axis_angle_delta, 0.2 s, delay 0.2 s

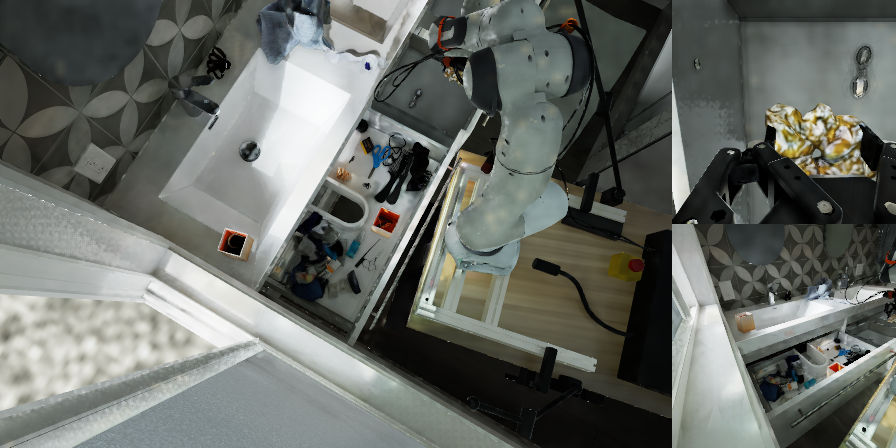R 190 -508 -82, -6 9 -99, 98 -17 -8, 71. Camera 303 345 1194, 7 -20 -98, -94 -33 0

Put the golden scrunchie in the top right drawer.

position: -1.5 -7.2 -3.2; rotation: 0.38 0.89 -0.25 0.9; gripper: 3.1
